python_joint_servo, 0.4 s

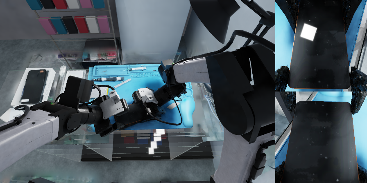R joints 16 120 66 -43 -55 -99, 271 -8 15, -29 76 -58, 93 36 0, 75. L joints -17 79 33 -15 30 47, 246 63 47, 23 -60 -77, -95 -32 -4, 73. Camera 53 -8 572, 49 0 -87, -2 -100 -1
right.servo_j([0.283, 2.089, 1.149, -0.759, -0.956, -1.732])
right.gripper.move(0.075)
left.servo_j([-0.300, 1.385, 0.569, -0.265, 0.515, 0.814])
left.gripper.move(0.073)

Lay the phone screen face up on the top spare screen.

right.servo_j([0.303, 2.125, 1.133, -0.700, -0.840, -1.728])
right.gripper.move(0.090)
left.servo_j([-0.294, 1.371, 0.561, -0.278, 0.518, 0.786])
left.gripper.move(0.063)
